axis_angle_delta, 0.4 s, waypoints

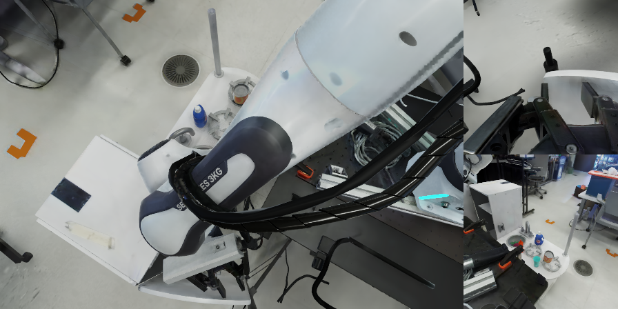R 297 483 415, -71 41 -57, 59 78 -18, 40. Camera 355 393 1060, 15 -24 -96, -84 -53 0

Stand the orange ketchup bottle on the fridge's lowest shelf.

position: 5.1 -11.6 2.0; rotation: -0.87 -0.45 -0.19 24.9; gripper: 4.0
